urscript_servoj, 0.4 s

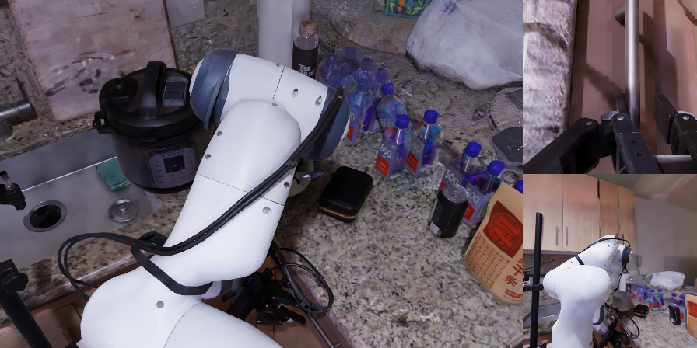R joints 17 52 21 -137 -92 104 70, 334 57 -87, 43 -75 -51, -62 16 -76, 26. Camera -124 -239 921, 51 47 -72, 68 -73 0
servoj([0.2889, 0.9044, 0.3703, -2.3951, -1.6098, 1.8200, 1.2257])
rq_move(178)

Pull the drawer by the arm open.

servoj([0.1702, 0.8054, 0.4555, -2.5114, -1.5540, 2.0090, 1.0626])
rq_move(180)
